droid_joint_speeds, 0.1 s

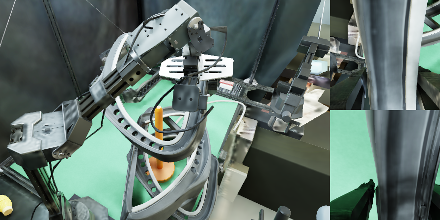R joints -34 29 -11 11 81 30, 203 -80 74, -24 -5 -97, 39 -92 -5, 44. L joints -38 6 -41 10 104 131, -225 117 404, -7 -37 -93, 96 22 -16, 46. Camera -335 523 723, 34 -65 -68, -89 -47 1

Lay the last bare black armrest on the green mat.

[0.03, -0.09, -0.05, 0.00, 0.11, 0.01, 1.00, 0.00, 0.00, 0.00, 0.00, 0.00, 0.00, 0.99]
